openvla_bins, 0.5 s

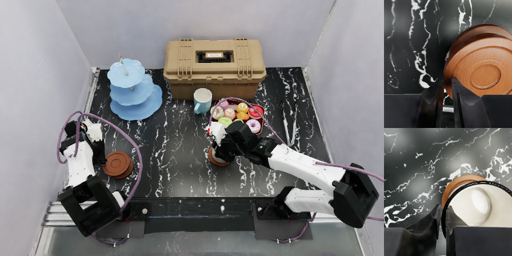R 98 97 916, -62 7 78, 46 -78 44, 8. L -361 137 946, -3 20 98, 99 -15 6, 11. Camera 947, -3 -51 -86

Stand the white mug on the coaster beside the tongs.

128 128 128 128 128 128 0 128 128 128 128 128 128 0
